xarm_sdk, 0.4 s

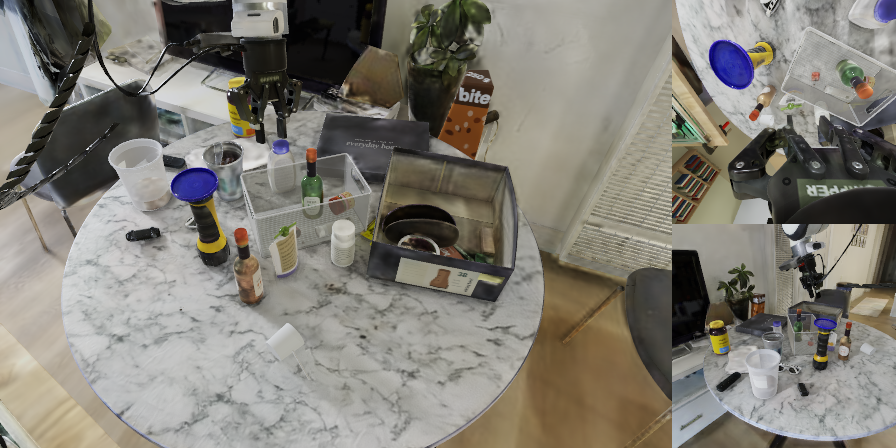R 632 41 277, -24 -22 -94, 96 -21 -20, 44. Camera 133 -467 742, 58 41 -70, 60 -80 2
arm.set_servo_cartesian([632.0, 41.3, 277.2, -168.3, 15.2, 80.6])
arm.set_gripper_position(424)

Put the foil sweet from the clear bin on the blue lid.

arm.set_servo_cartesian([651.1, 19.9, 231.9, -179.6, 7.7, 63.5])
arm.set_gripper_position(427)
